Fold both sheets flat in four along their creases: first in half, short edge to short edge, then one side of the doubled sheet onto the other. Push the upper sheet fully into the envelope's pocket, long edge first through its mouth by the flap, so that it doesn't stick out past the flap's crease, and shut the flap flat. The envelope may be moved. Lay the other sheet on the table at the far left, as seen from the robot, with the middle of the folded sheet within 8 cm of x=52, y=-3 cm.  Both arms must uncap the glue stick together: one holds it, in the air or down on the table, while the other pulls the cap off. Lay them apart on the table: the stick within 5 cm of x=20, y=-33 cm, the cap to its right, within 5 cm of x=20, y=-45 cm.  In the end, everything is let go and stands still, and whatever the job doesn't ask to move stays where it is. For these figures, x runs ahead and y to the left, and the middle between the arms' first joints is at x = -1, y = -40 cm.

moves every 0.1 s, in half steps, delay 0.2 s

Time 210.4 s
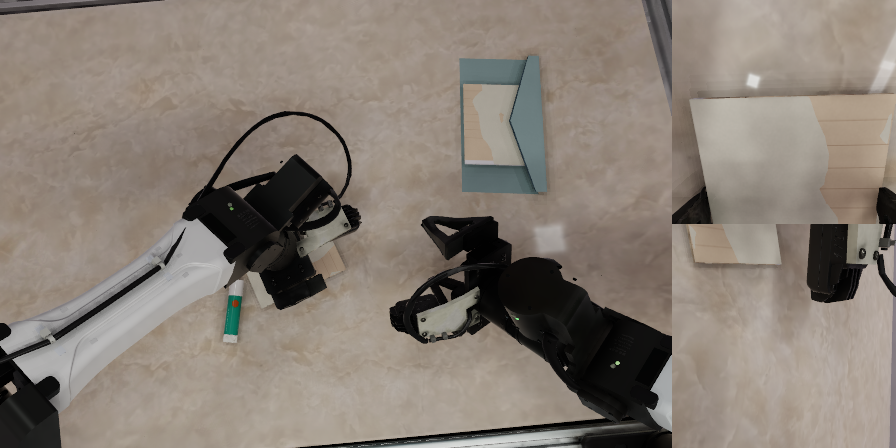C576 R524666282442558557486424563091 L481690283514599507543500410092

L492506495
L495506493
L495506493
L495506493
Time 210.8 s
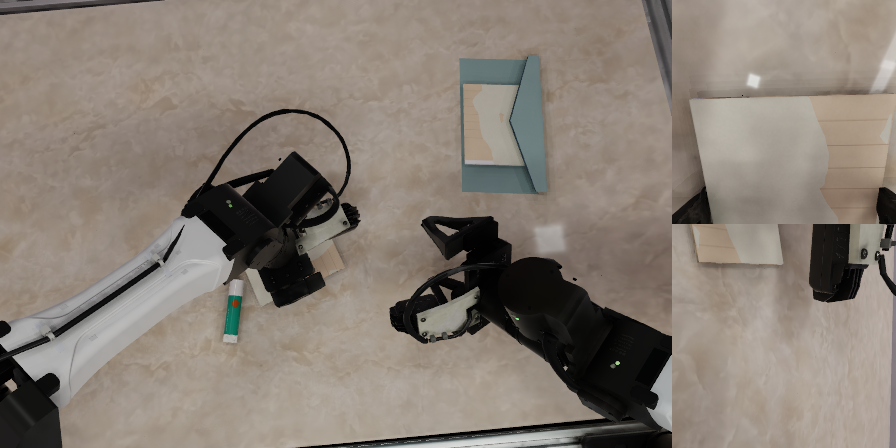C576 R524666282442558557486424563091 L480690284515599506543499410092

L495506493
L495506493
L496498496
L496490498
L498470500
L500450502500500500500
L489432511
L484418523506498497500
L462420537509492495500
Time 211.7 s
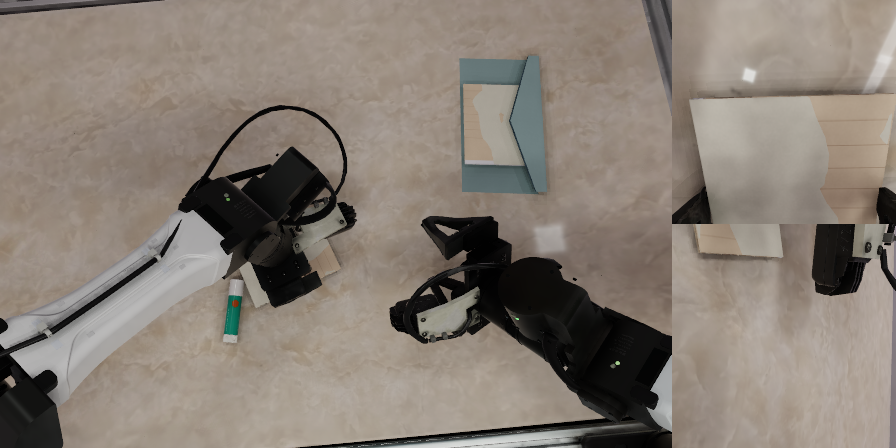C576 R524666282442558557486424563091 L478689283512599502544497410092

L445424547511486495500
L448430543511488493500
L445432547515484491500
L447436547517480492500
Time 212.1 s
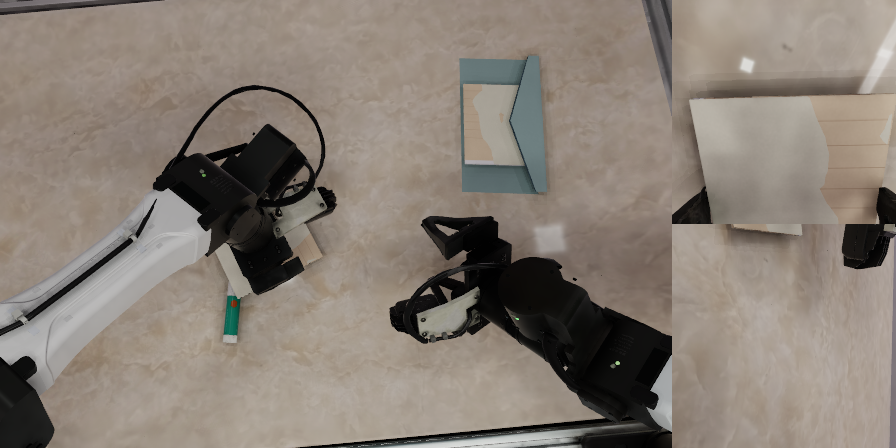C576 R524666282442558557486424563091 L468686289509600500552495414092

L443440549517476492500
L435450550515472493500
L431458551515470493500
L431460550515468495500
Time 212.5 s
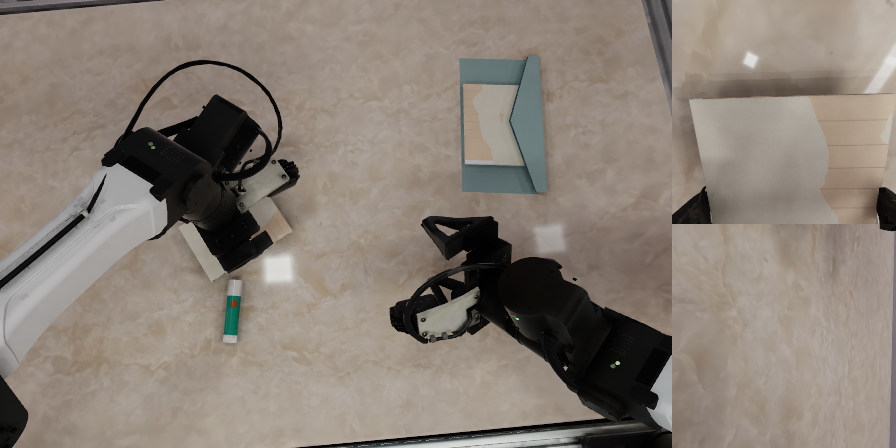C576 R524666282442558557486424563091 L459684294510600502560496420092

L431460551515466495500
L432458556517466496500
L434460558518466496500
L432460560518466498500
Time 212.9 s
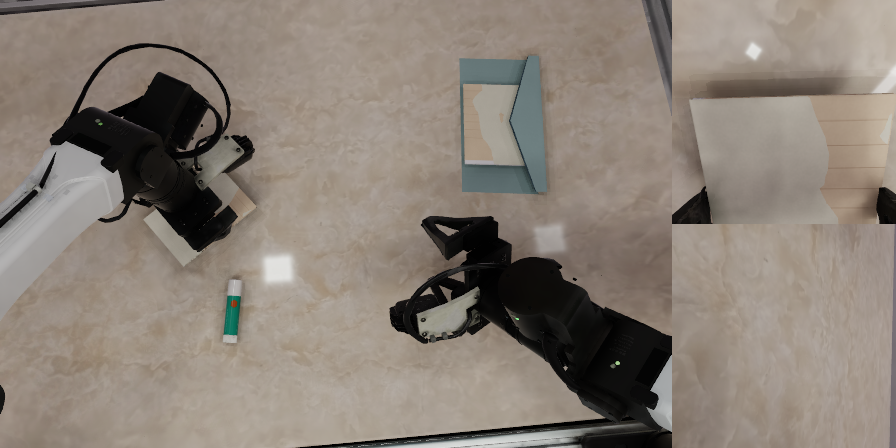C576 R524666282442558557486424563091 L446684300509600502572495431092

L431462564518466498500
L433464568518466500500
L431466572518466500500
L429474569516464502500
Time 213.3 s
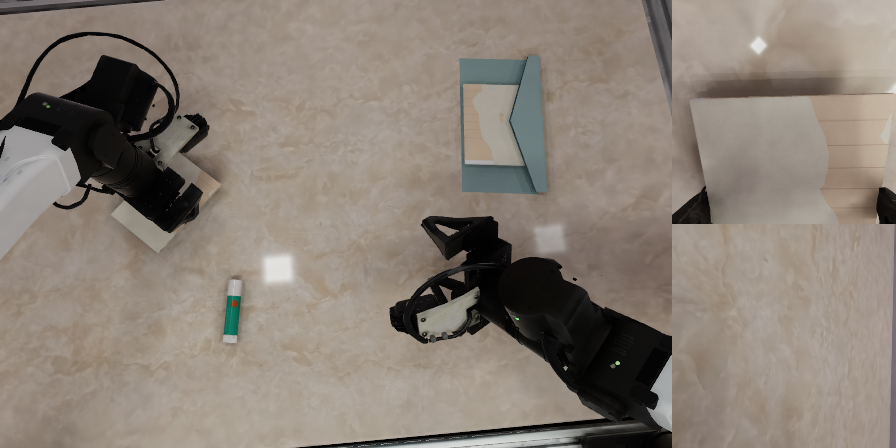C576 R524666282442558557486424563091 L433684306509599505582496443092

L428482561512466503500
L426482561510464505500
L424480561510464505500
L424478561510464505500
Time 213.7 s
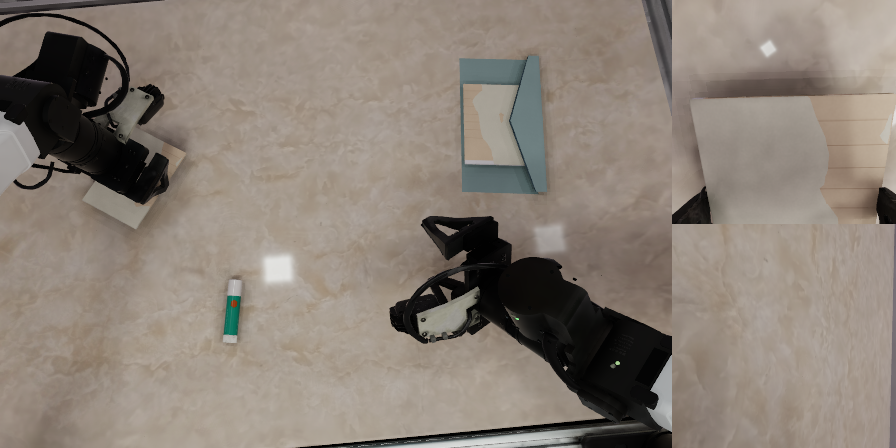C576 R524666282442558557486424563091 L421684314508599508591497458092

L422478557510464505500
L420480556510464505500
L424480553510466505500
L450478539508476505500
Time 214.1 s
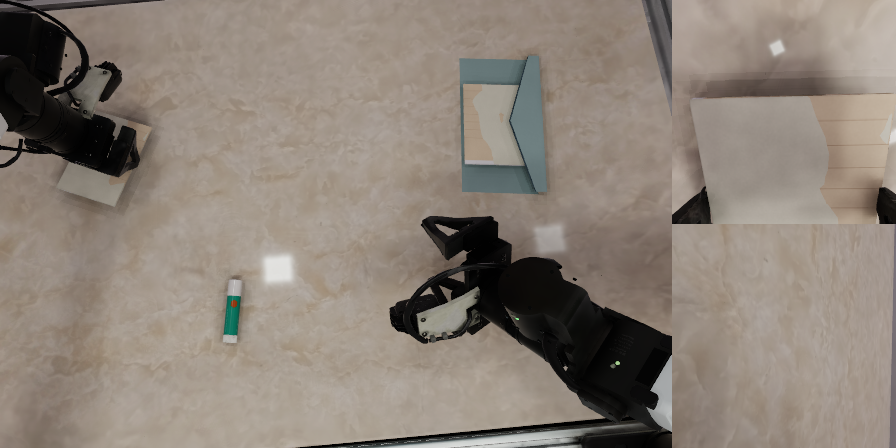C576 R524666282442558557486424563091 L409685322505599510597497474092

L458482534508478505500
L469484531508482505500
L469484533510482505500
L473484530510484505500
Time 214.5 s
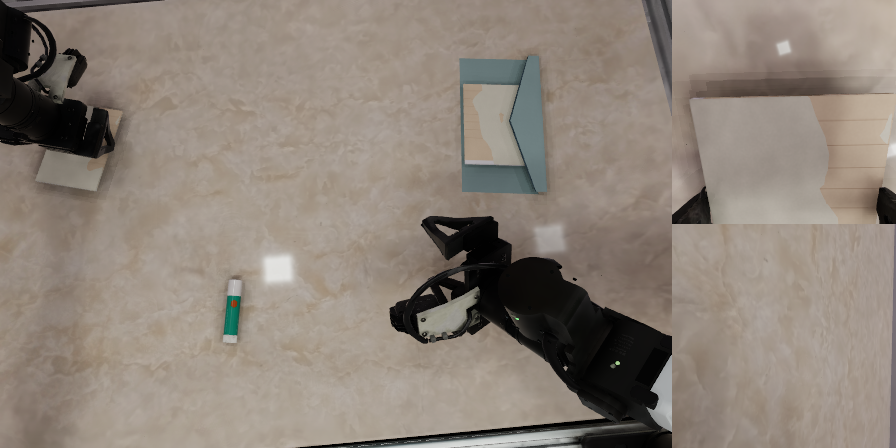C576 R524666282442558557486424563091 L401686326504599510599498485092

L478488524510488505500
L488490521510492505500
L496490522512494505500
L498490524512494505500
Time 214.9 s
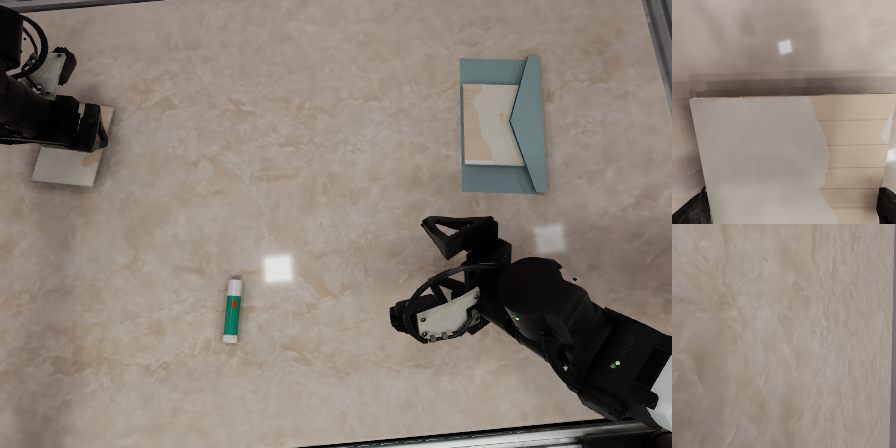C576 R524666282442558557486424563091 L397688327504600509599497490092

L498494524512496505500
L498500522512496505500
L498502522512496505500
L498500522512496505500
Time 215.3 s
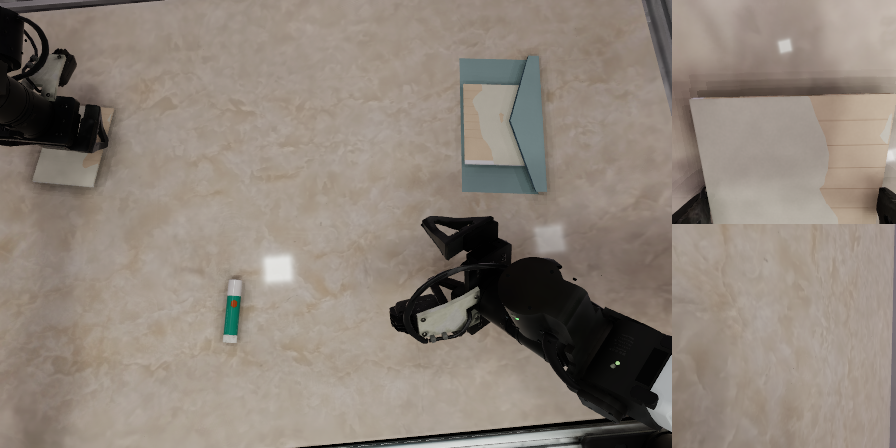C576 R524666282442558557486424563091 L397689328504600509600497491092

L498502518510496505500
L498500516510496505514
L499500514508496505500
L499498512508496505500
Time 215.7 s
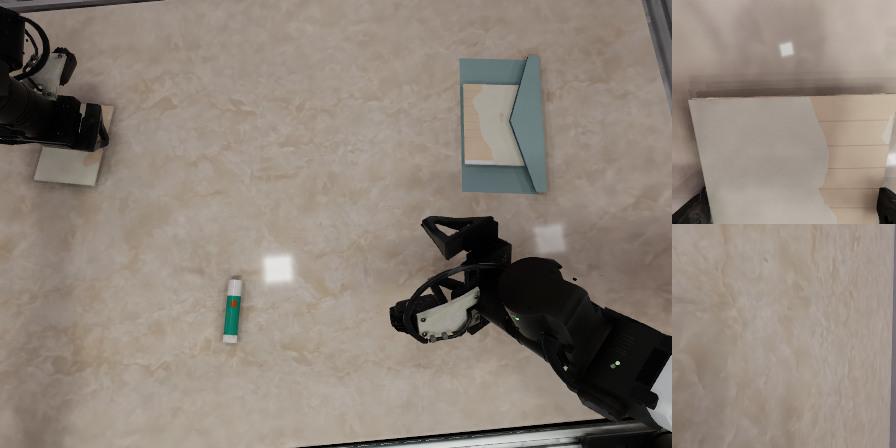C576 R524666282442558557486424563091 L397690329503599511600498491092

L499494514508496505500
L499496514508496505500
L499494514508496505500
L499494514508498505500
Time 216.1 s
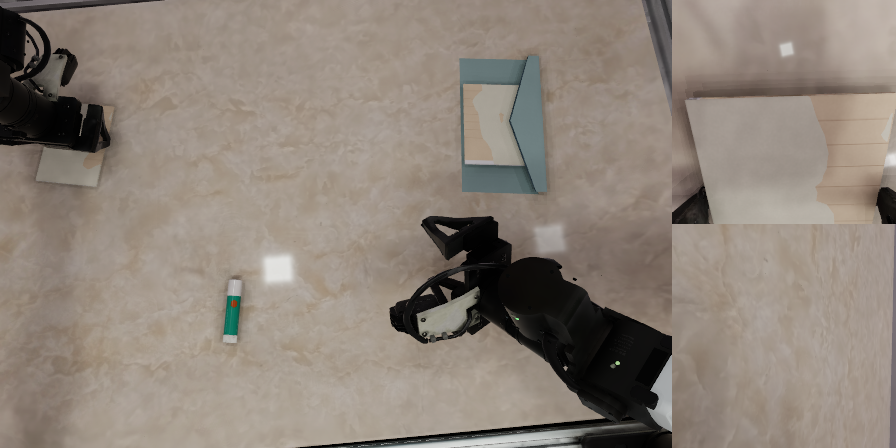C576 R524666282442558557486424563091 L397690329503599511600498491095

L501494510506498503500
L503494506
L506494505
L506494503
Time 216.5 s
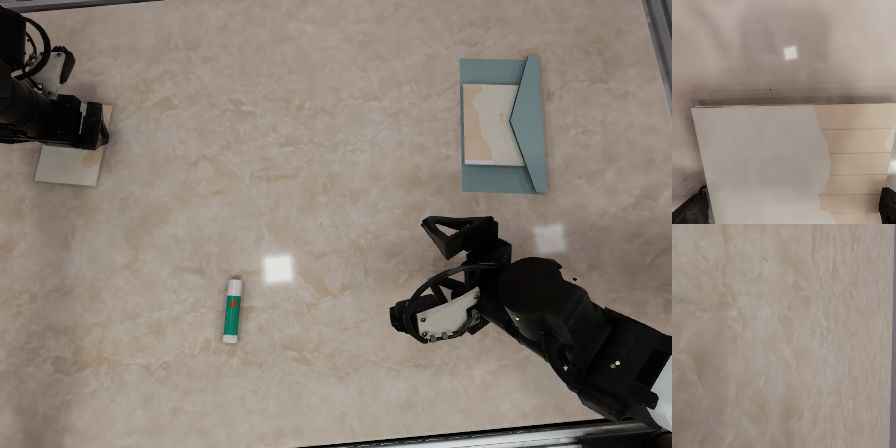C576 R524666282442558557486424563091 L396691330501599513600500493095

L506494503
L506494503
L504494502
R498500500494498499495 L504486502
R496500500490498499495 L502478502
R492500497480494498492 L504458500
R488498497470490497495 L504436496
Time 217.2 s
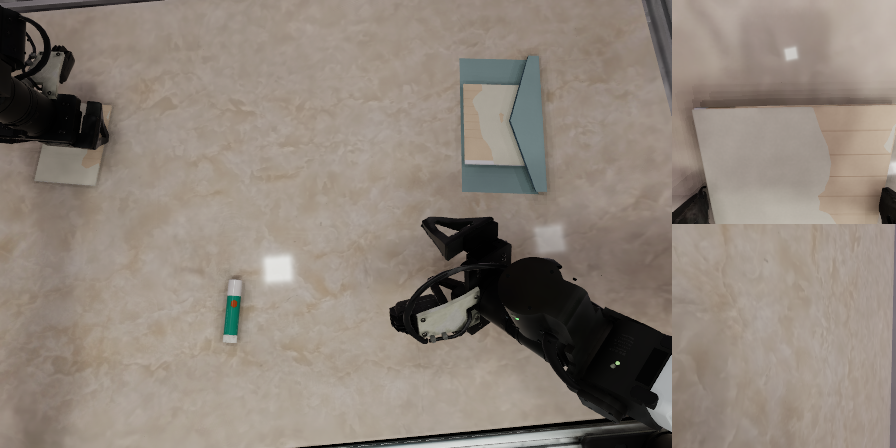C576 R524667281442559556485424564086 L396691330501599513600500493095

R480494498460488498492 L520420480
R479498492452486497495 L533408467506500501500
R481506484450488497492 L553412449514500499495
R488512477450488495495 L566420440522500500495
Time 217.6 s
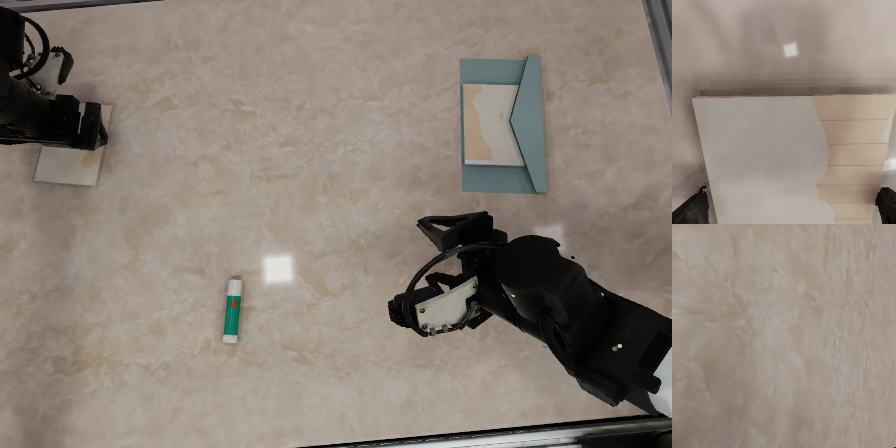C576 R521665283440565546483433572077 L397689327501599510600500494095

R492514475454490496500 L567430454530500499495
R492510477456490498495 L563444470536498500492
R492506481456492498495 L560458478540496500495
R490502483456492500500 L559466472538496500495
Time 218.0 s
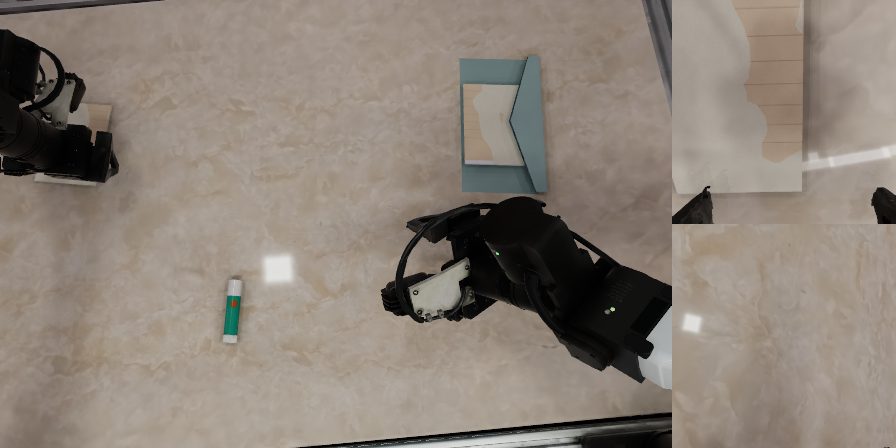C576 R520667281439573530478448582071 L407683313502599513600499492087

R490498483456494500495 L563464472540496500492
R490498481456494502495 L564456478542496498495
R490498479456494502500 L564456480544494498495
R492500477456496502495 L564458478542494498492
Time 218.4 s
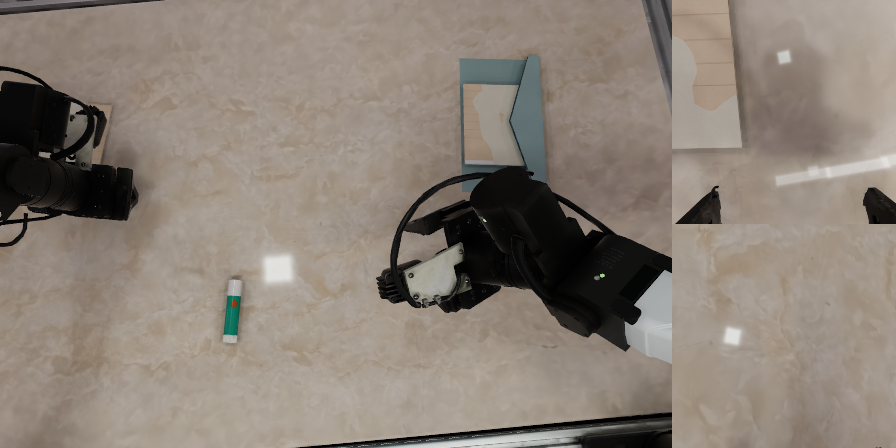C576 R518667281438577516476462589064 L416684302501597523600500492078

R492498477456496502500 L565462476543494496495
R492496477456496502500 L563464474541494496495
R492494479456498502500 L563464472541492496492
R490492479455498504500 L563464472541492496495
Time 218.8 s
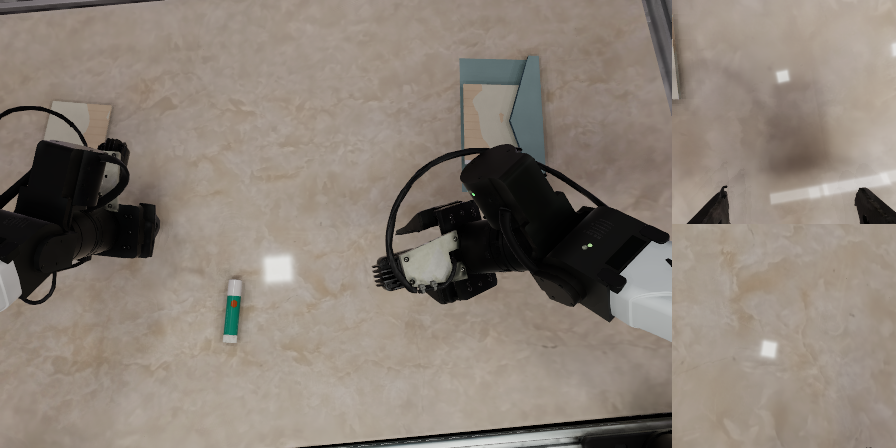C576 R516667280437578503476477594060 L426684291502594535600501492071

R492494479453498503500 L565464472541492496494
R492492479453500503492 L565464470539490496492
R492492479453500505492 L563464470539490496495
R492490477453500505495 L563464470539488494495
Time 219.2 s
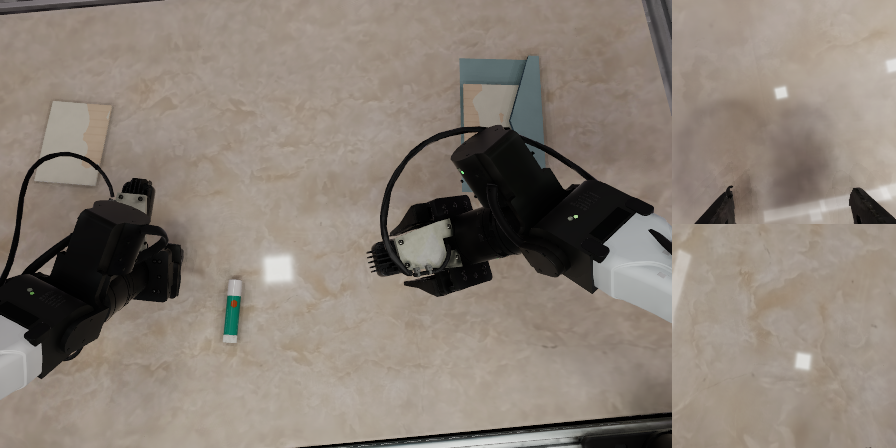C576 R515668279436576490476492597057 L436684281502589546600502491061

R492488477453500505500 L562466466539488494493
R492486479453502505500 L560468464539486494495
R492486477453502505500 L558468465537486494500
R494486479461500504500 L540466486531486493500
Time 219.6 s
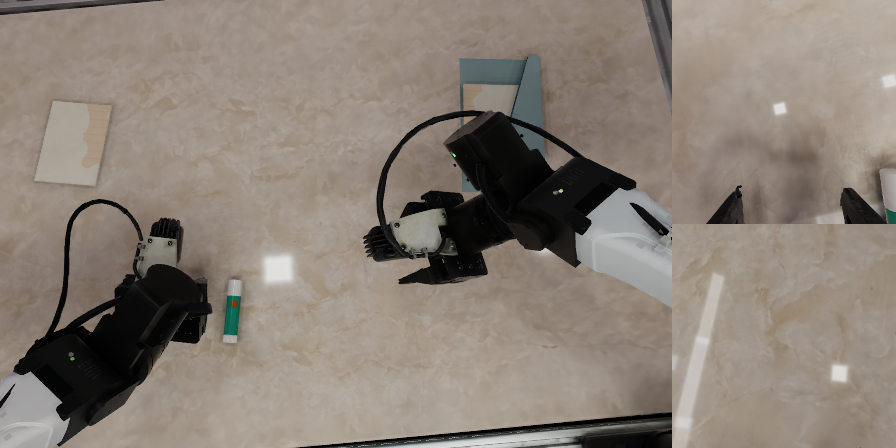C576 R513668279435573479477507597052 L446684271503583556599504490053

R496484480465500505500 L533466491529484491500
R496484482467502505500 L529468493527486493500
R496482483469502505500 L529472487527488495500
R495484487471502505500 L532476483522492496500
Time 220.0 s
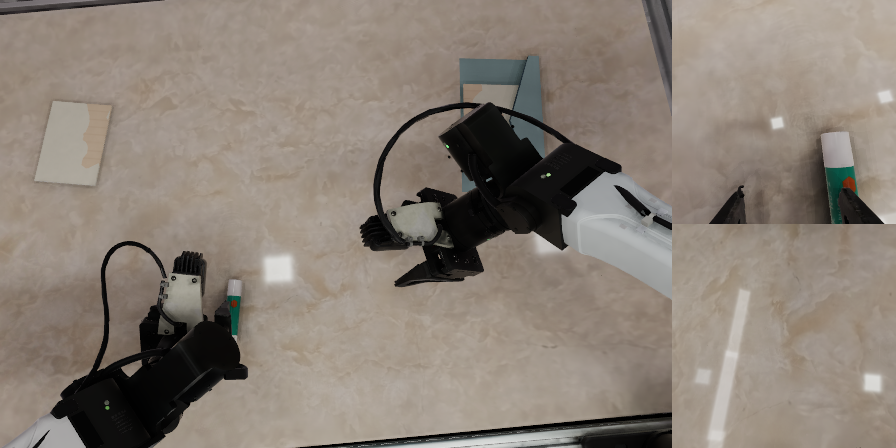C576 R512668277433568470478520595052 L453683265503576565600503493053

R495484487473502505500 L523480492520490496500
R497486488476502504500 L514484497516490498500
R499484490478500504500 L512486499514490499500
R499486490478500502500 L512486499514492499500
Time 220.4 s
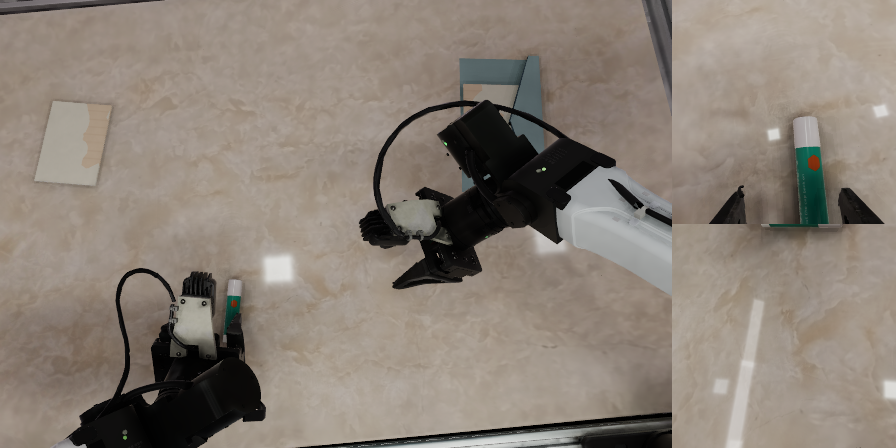C576 R512668277432565467478525594052 L457682261504573569600501494053

R499486492480500502500 L512486499514494501500
R499486490480500502500 L514486499514494501500
R499484490480500504500 L514486499512494501500
R499484490482500504500 L510484503512494501500
